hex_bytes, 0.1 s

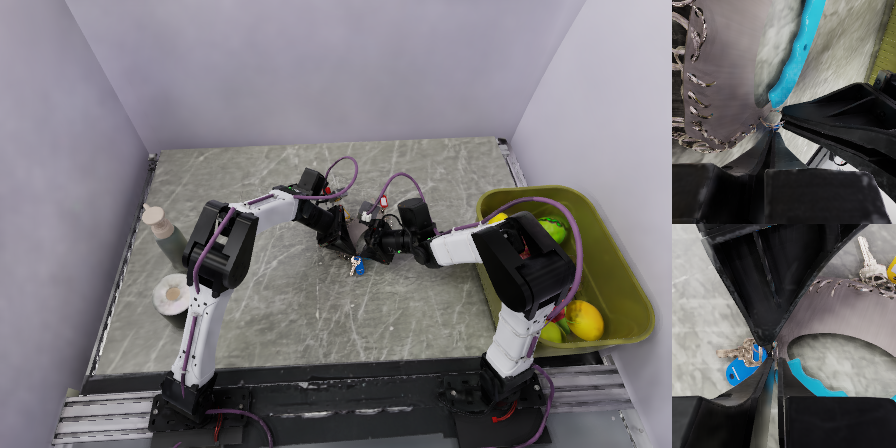R 58 843 492, -80 52 29, 36 3 93, 4. L 28 843 501, 75 66 -4, 65 -75 -9, 2. Camera 881, -1 82 57, 100 2 0

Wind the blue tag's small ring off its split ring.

800800800800800800FC08037F88087D8801807FFF
